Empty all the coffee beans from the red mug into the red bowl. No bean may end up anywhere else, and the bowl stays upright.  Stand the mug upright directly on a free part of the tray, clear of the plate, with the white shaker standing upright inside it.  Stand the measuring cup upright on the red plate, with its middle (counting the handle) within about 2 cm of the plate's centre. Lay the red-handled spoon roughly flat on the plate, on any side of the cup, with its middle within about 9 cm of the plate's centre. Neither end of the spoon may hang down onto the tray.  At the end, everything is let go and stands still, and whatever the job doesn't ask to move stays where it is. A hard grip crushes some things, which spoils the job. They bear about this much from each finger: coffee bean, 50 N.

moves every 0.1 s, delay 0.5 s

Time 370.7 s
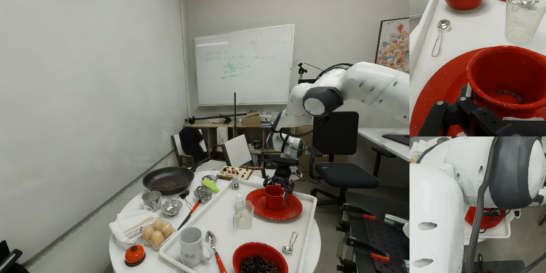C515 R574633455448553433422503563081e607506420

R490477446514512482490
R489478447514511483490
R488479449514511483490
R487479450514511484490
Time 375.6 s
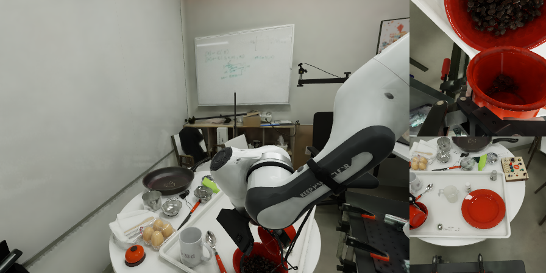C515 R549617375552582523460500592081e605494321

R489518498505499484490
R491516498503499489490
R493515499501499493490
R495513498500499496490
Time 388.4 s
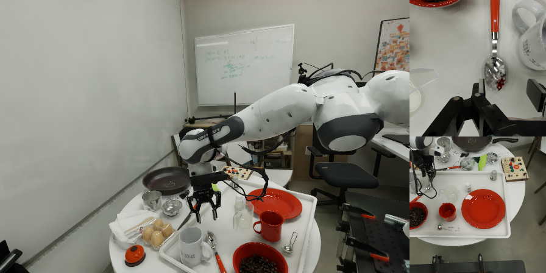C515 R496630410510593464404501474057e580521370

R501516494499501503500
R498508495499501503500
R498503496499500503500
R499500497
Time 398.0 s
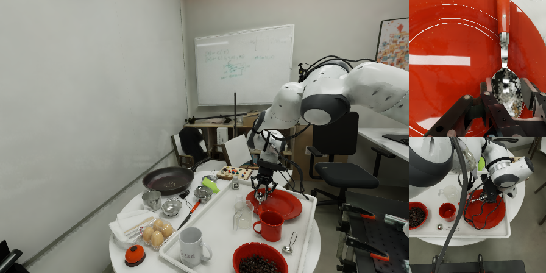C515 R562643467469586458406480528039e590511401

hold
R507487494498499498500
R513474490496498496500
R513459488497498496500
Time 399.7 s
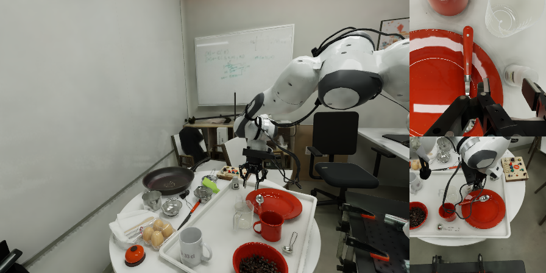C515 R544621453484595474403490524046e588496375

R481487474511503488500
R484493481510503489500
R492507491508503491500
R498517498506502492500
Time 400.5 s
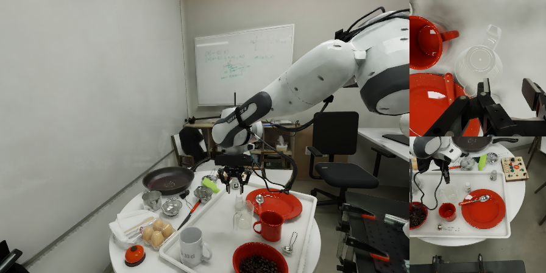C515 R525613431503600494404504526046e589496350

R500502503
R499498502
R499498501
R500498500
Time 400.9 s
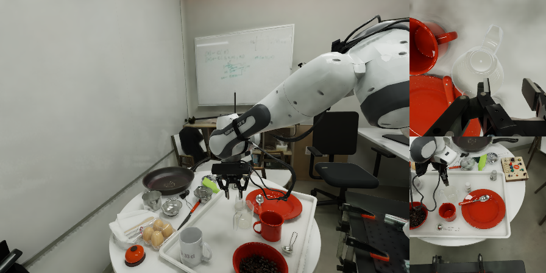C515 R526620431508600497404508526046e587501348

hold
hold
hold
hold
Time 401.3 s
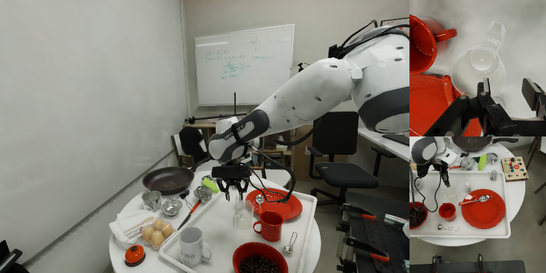C515 R526620432508600498404508527046e587503349

hold
hold
hold
R500509498
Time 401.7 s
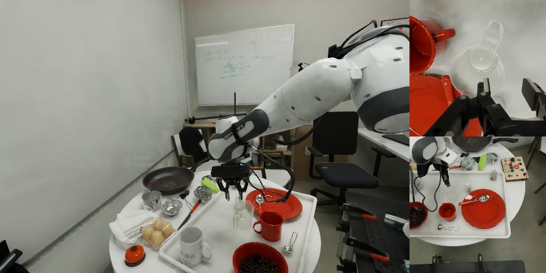C515 R526620433508600498404508528046e587503349

R500520498
R500529499
R499534503
R499531506
R498527507
R497519507
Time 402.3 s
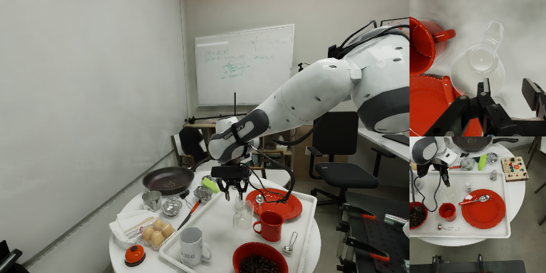C515 R526622432509600497404509528046e586503349

R497512506
R496507506
R497505506
R497506506502499501460
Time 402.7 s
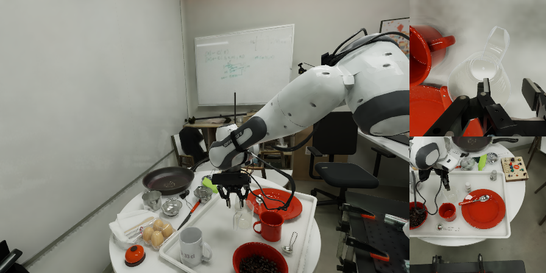C515 R526629431509599496405510529046e585505351

R498506506502500501460
R499506505502499501460
R500505504501499500467
R500503503501499500477
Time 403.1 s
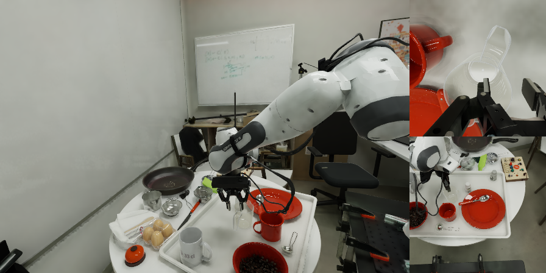C515 R526631431509599496405510528046e584507351

R500500502500499500487
hold
hold
hold
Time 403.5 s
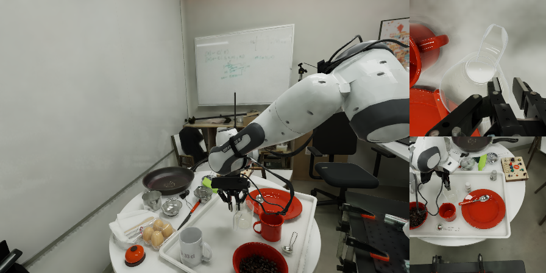C515 R526633432509600497405509529013e584508351

hold
R506484498499499497496
R512469496498499495496
R515456496498499495496
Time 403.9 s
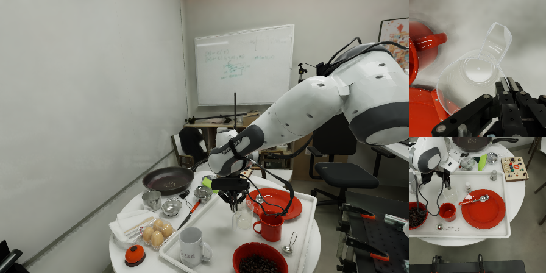C515 R525633432508600497404509528004e584509351

R517447495498499495496
R530451504497500497496
R545459514497501498496
R564472529496502499496
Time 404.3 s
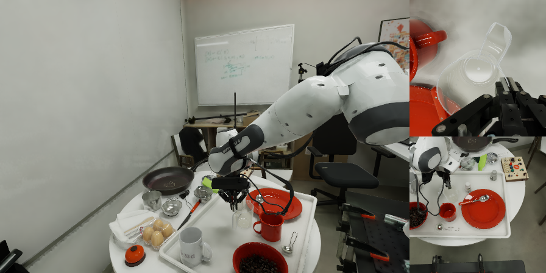C515 R526631433509600498404509528004e584508351

R576482539496502500496
R580490544496501501496
R578495546497501502496
R568500540497500503496
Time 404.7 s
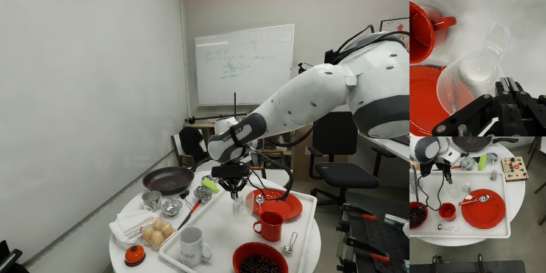C515 R529618438511599501404510527004e586504351

R558504533497500503496
R541514519497500503496
R526524508498500503496
R512529497498500503496
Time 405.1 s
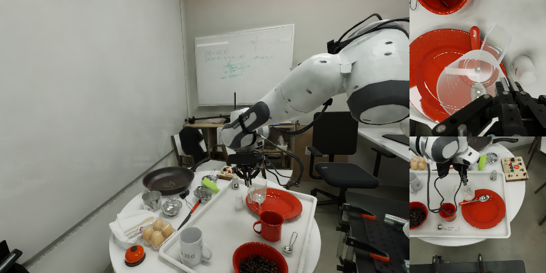C515 R550615455511599500405511528004e587499356

R505531491
R502522490
R502513492
R502506494
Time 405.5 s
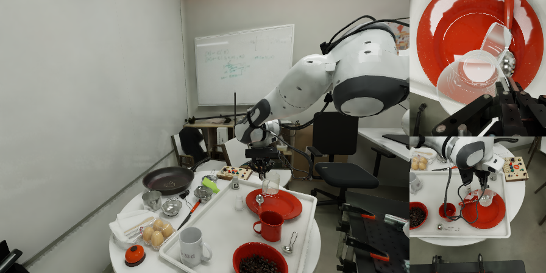C515 R566617467510599499405510528004e587498364

R502503495
R502502496
R502501496
R501500496
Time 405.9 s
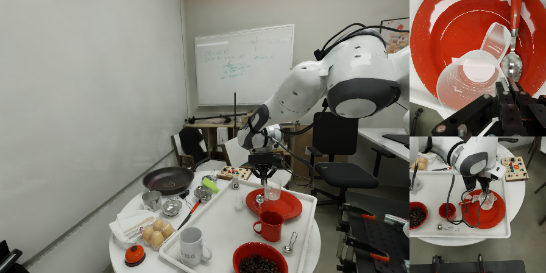C515 R567624466509600498404509528004e586499367

R500498497
R499498497
R499497498
R499498498
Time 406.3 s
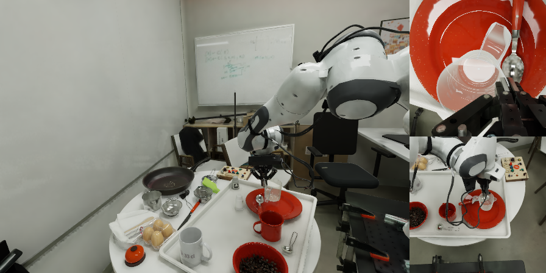C515 R567625465509600498404509528004e586500367

hold
hold
hold
hold
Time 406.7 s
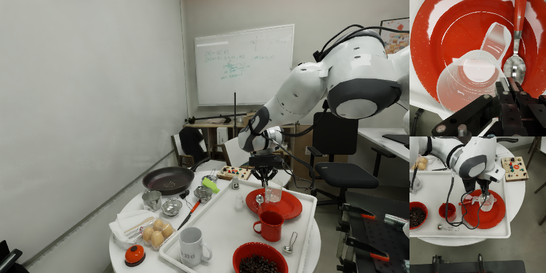C515 R567625465509600498404509528004e586499367

hold
R500510501
R500519502
R500522502
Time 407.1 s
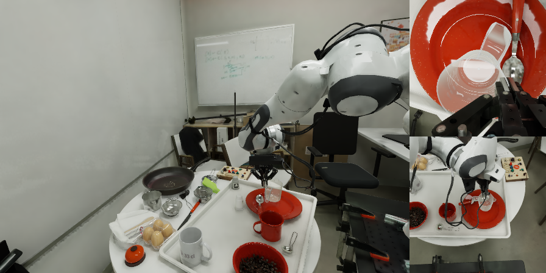C515 R567625464508600497404508528005e586498367

R499522504
R499516506
R498511508
R497507508
R497506508
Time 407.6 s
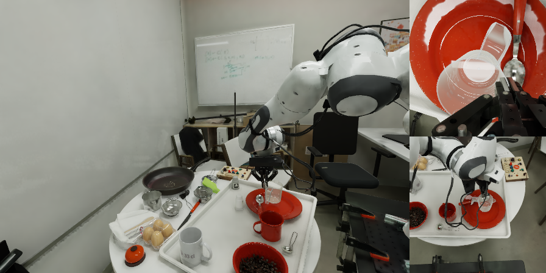C515 R567628463507600497404508528005e586499368

R497506507
R497506507
R498506507501500498540
R499505505501500498540
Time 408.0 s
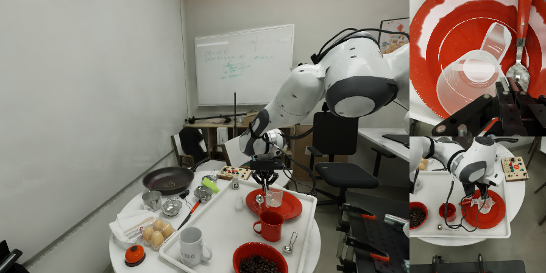C515 R568630463507600496404508528005e586500369

R500503503500500499540
R500501500500501499535
R500499499499501500525
R500497498499501500516
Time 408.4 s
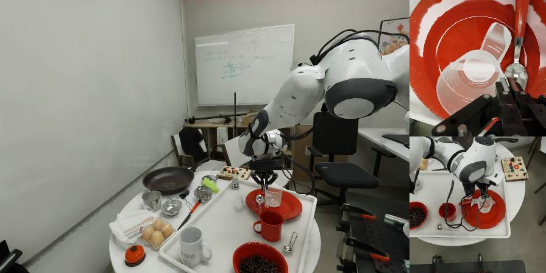C515 R567631464507600497404508528006e585501369

R500497497499501500506
R501497497
R506483494498500498500
R510469491496500496500
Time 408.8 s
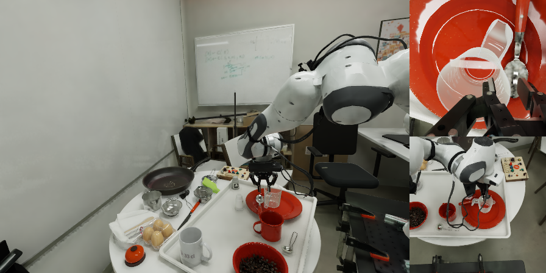C515 R567633466509600498404509527044e584503369

R508454490497499496500
R504444489498499497500
R486449485499500500512
R471458480499500503512
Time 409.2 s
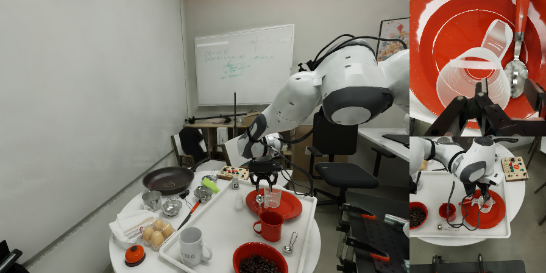C515 R567632465509600498404509528050e584503369

R449473475500500505510
R432484475501500506500
R428496478502500505500
R429505482502500505500
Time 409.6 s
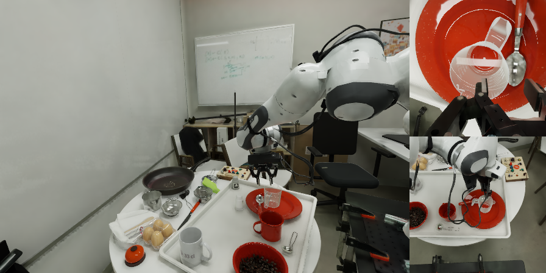C515 R566619466512599497405512527052e586499366

R448520489502501504500
R464531497503501503500
R482537504503501502500
R491537508503501501500
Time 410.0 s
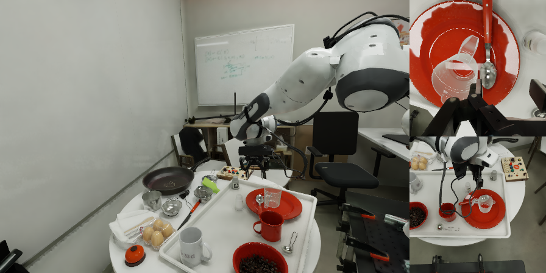C515 R549612460505600498404505528063e588495363

R496527509
R495516507
R494507506503499501500
R493503504502499502500
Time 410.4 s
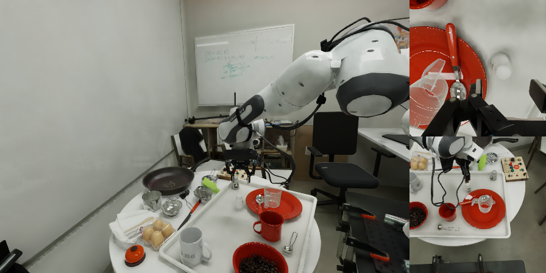C515 R535617455501600498404501528063e586499362

R494503503502499502500
R495503503
R497504502
R498503501
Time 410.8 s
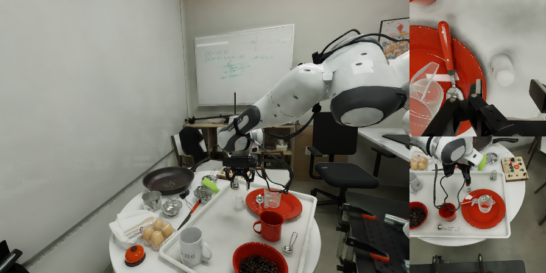C515 R536623457502600498404502529063e584503364

hold
hold
hold
hold
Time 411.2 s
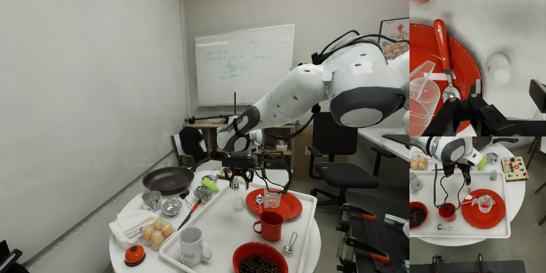C515 R534623457501600500404501529063e584503364

hold
hold
hold
hold
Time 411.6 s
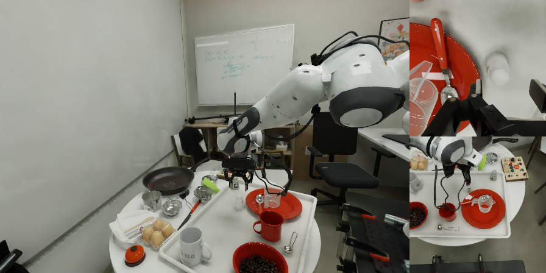C515 R534624458500600500404500528063e584504364

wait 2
R501508499
R501518500
R502526501
R503531503
R503528505
R502524506
R501517507
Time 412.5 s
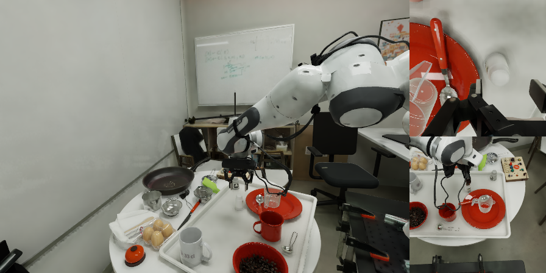C515 R534625457500600499404500528063e584504365

R500511506
R500508506
R500506505
R500506505502500499460
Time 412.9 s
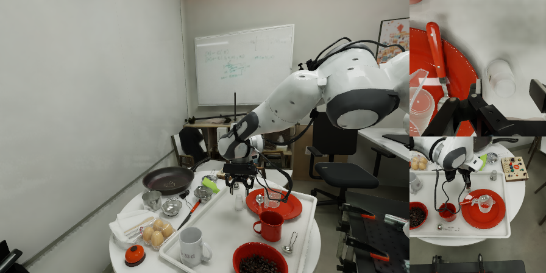C515 R535632456499600498404499529063e583506367

R501507505502500498460
R501507505502500498460
R501505504502500499460
R500503503501500499460
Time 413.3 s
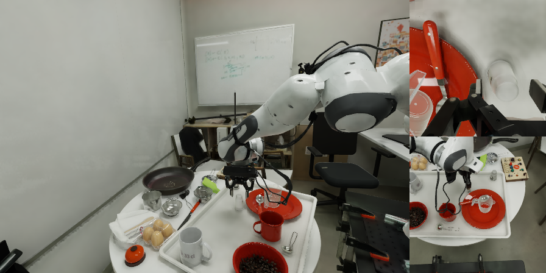C515 R535633457499600498404499528063e583507367

R501501502501500499469
R501500501500501499469
R502500501500501499469
R507488497499500497490
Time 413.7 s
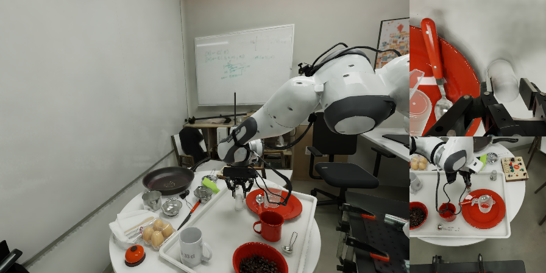C515 R535634458500600499404500528032e582509367

R513475493498499495490
R519460480497499495490
R523448466497500496490
R531442444497501498490
R538439425496501499490
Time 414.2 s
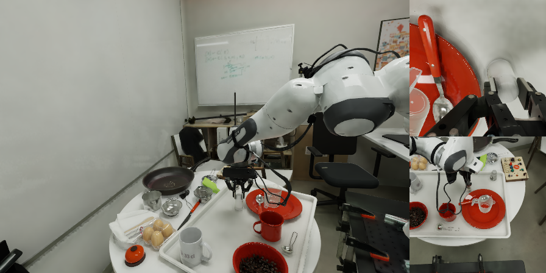C515 R534634458500600500404500528031e582509366

R545442412495501500490
R549447406495501501490
R550455409495502502490
R550462414495502502490
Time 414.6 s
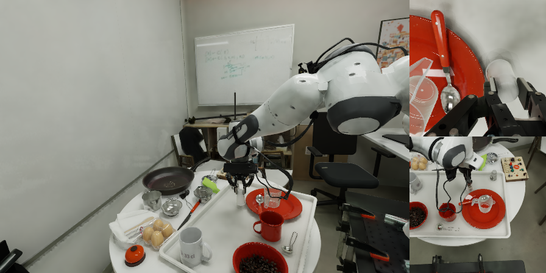C515 R537625457503600503404502527031e585504360

R547474424495501502490
R544483433495501502490
R538503449495501501490
R533518463495501500490
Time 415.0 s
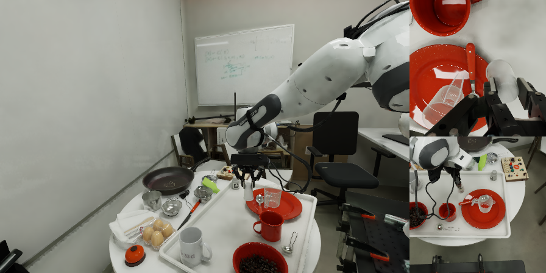C515 R544608436502600504404501527031e596490343

R526527476495501499490
R519530484495501499490
R513523487495500500490
R510515489495500500490
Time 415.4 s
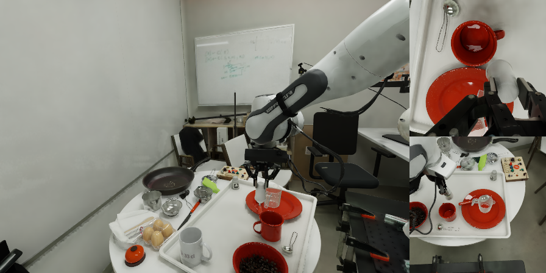C515 R551600419499600505404498528031e610479332

R509508490495499501490
R508506490495499501490
R507505489495499501490
R507505489495498501490
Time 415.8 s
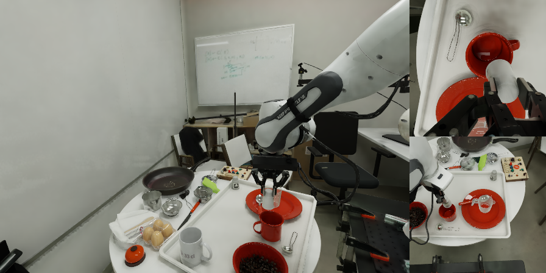C515 R556607415501600505404499529031e613478330

R507504489495499501490
R505503491496499501490
R503501494497500501490
R501500497
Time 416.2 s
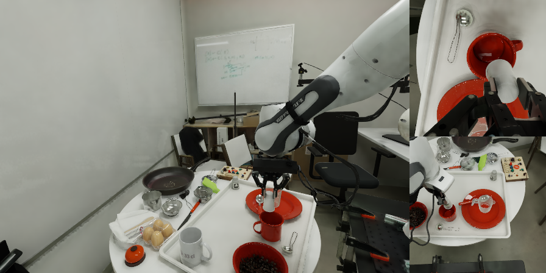C515 R556608415501600504404500529031e612477332

hold
hold
hold
hold
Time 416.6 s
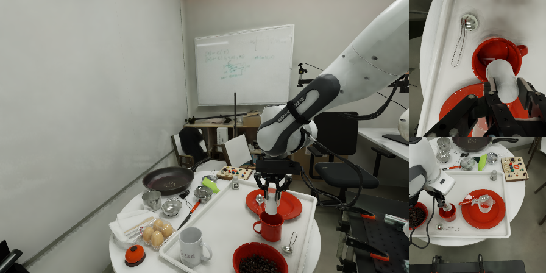C515 R558609413500600500404500528031e613476333

hold
R500500502
R501500502
R501500502
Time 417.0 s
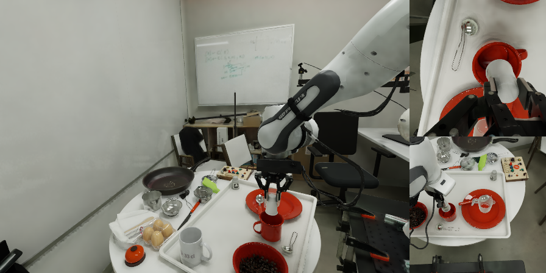C515 R558608412499600499404500529031e613474335

R501500502
R500500502
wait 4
R498499499
hold
hold
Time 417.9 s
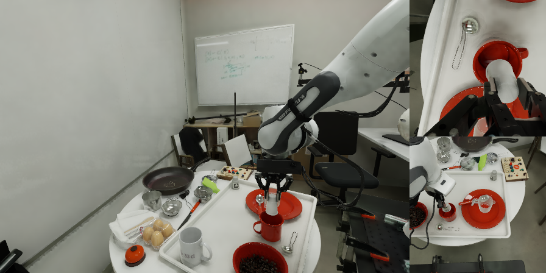C515 R558609413500600500404500529031e613475335

hold
R501511499
R501523499
R501539500
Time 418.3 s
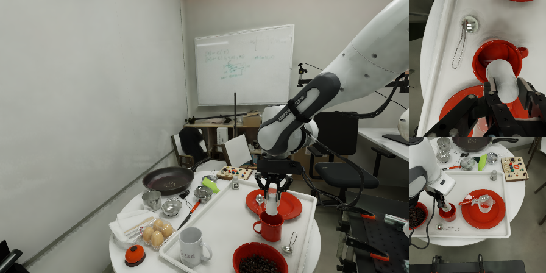C515 R558609413500600500404500528031e613475334

R499549502
R499549505
R498544507
R497536508
R496531507
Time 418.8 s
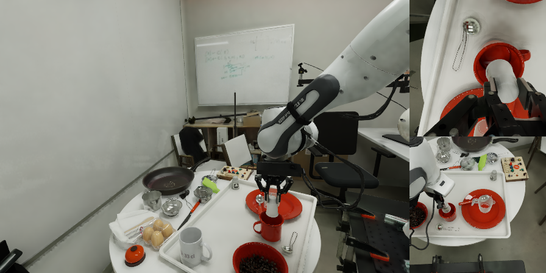C515 R558613411501600499404501529031e610477335

R495525506501499503490
R495521506501499503490
R496514506501499503490
R496508505
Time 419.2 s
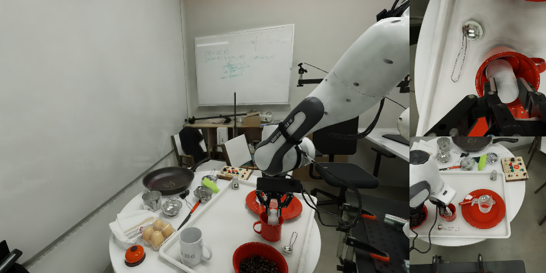C515 R559626411502600499404502529031e603484336

R496504505500499503490
R496502505500499503490
R496501504500499503490
R497501504
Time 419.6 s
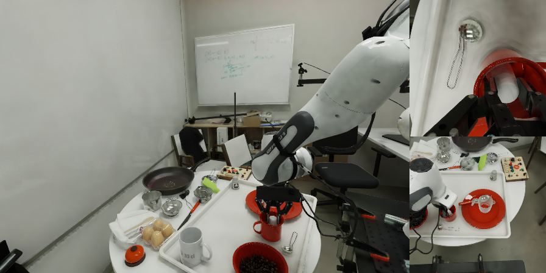C515 R559633411502600500404502529031e599488336

R498502504500499502514
R499502502500499501508
R499501501500500501508
hold
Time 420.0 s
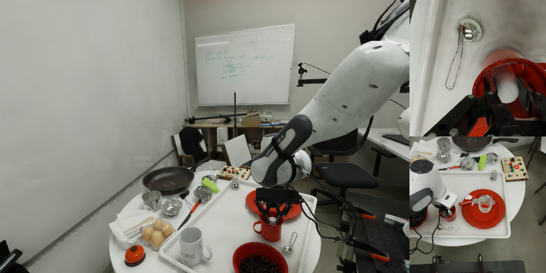C515 R558633411502600500404502529031e598489336

R506486499500499498500
R512473498500498495500
R512450498500498495500
R512432493498500496500
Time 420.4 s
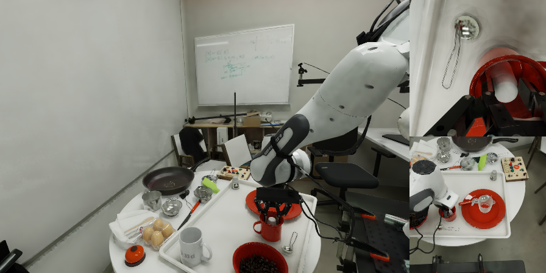C515 R558634412500600500404500528039e598489337

R511427486496502498500
R512431482494503499500
R509448482494504501540
R505462483494504502540
